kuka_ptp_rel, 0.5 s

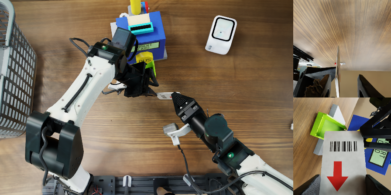R joints 40 57 12 27 6 -103, 261 -60 156, 79 52 -31, 11 39 91, 53. L joints -22 104 81 -60 40 -106, 294 16 160, -14 -64 -75, 98 -17 -4, 30. Camera 44 41 903, 29 0 -96, -2 -100 0

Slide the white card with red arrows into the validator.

R: GRIP(11.9)
L: PTP_REL {A1 0.05, A2 -0.06, A3 -0.17, A4 0.02, A5 0.27, A6 0.32}
